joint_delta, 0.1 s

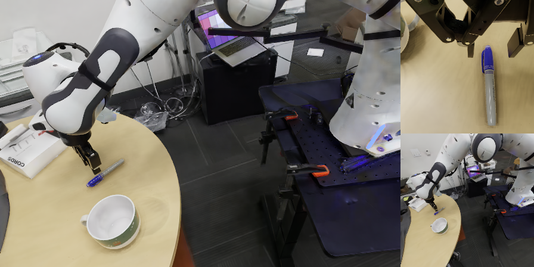R joints -2 65 -4 -67 10 134 -54, 765 -52 74, 6 6 -100, 67 -74 -1, 51. Camera 421 454 645, 1 -71 -70, -99 9 -11

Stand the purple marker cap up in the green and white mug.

R505576496595497483520499
